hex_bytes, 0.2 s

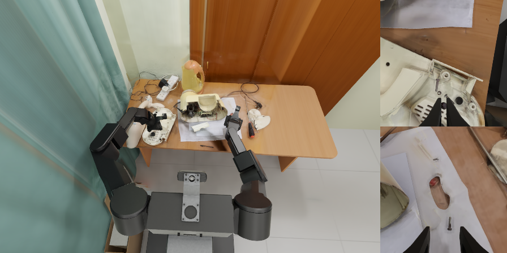R 274 1117 772, 21 67 71, 95 5 -32, 29. L -183 1093 691, 47 88 6, 14 0 -99, 5. Camera 1194, 0 84 54, 100 0 0

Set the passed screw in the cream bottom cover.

7DC84F8A67337A5861B37800800800800800800FED
